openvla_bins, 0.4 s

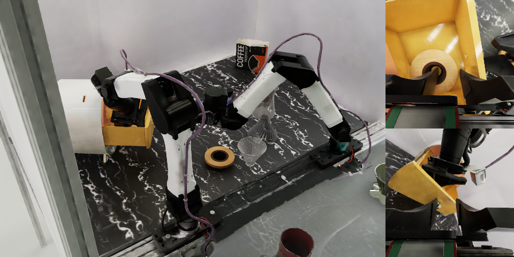R -115 -61 1309, -99 -10 -2, 10 -99 -11, 50. L -190 -18 1327, 23 18 96, 96 13 -25, 55. Camera 938, 0 -79 -62

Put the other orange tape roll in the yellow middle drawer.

149 125 136 122 126 126 143 130 105 111 128 128 128 159
